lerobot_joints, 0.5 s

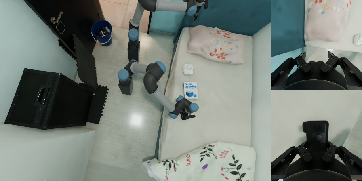R joints 152 -49 79 -124 -92 43, 714 -477 510, 6 -6 -100, -94 -33 -3, 73. L joints -169 -74 78 -104 -89 6, 610 511 782, 17 4 -98, 9 -100 -3, 85. Camera 221 -673 1881, -5 23 -97, 98 21 0
{"right_j1.pos": 152.3, "right_j2.pos": -48.8, "right_j3.pos": 78.9, "right_j4.pos": -124.4, "right_j5.pos": -91.5, "right_j6.pos": 43.0, "right_grip.pos": 86, "left_j1.pos": -168.7, "left_j2.pos": -74.0, "left_j3.pos": 77.6, "left_j4.pos": -103.6, "left_j5.pos": -89.4, "left_j6.pos": 6.3, "left_grip.pos": 100}

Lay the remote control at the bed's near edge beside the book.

{"right_j1.pos": 152.3, "right_j2.pos": -47.5, "right_j3.pos": 79.7, "right_j4.pos": -126.5, "right_j5.pos": -91.5, "right_j6.pos": 43.0, "right_grip.pos": 39, "left_j1.pos": -168.7, "left_j2.pos": -74.0, "left_j3.pos": 77.6, "left_j4.pos": -103.6, "left_j5.pos": -89.4, "left_j6.pos": 6.3, "left_grip.pos": 100}
